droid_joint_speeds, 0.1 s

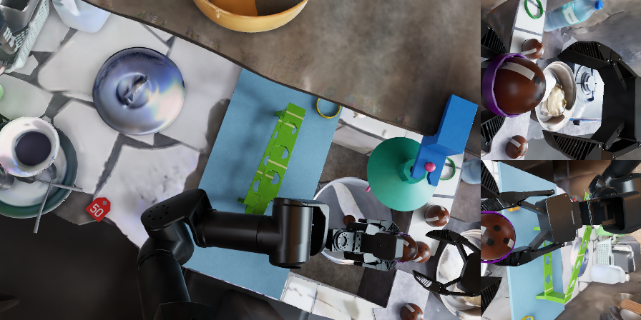R joints 17 -49 -22 -131 -30 29 78, 317 -196 446, 7 89 -44, 100 -9 -2, 82. L joints -35 24 -53 -132 43 65 -5, 316 -170 386, 18 -84 -51, -98 -20 -2, 60. Camera 217 299 1380, 16 -7 -98, 33 -94 12

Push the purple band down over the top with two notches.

[-0.01, -0.04, -0.16, 0.02, -0.08, 0.05, 0.10, 0.13, 0.00, 0.00, 0.00, 0.00, 0.00, 0.00, 0.00, 0.80]
